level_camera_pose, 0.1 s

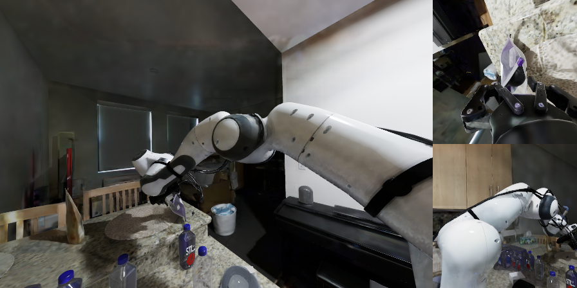R -248 304 767, 22 79 58, -83 46 -30, 68. Camera 535, 0 -1 100, 100 2 0
R438576442522579558417546470068

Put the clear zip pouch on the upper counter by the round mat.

R437576442522579558418547467028
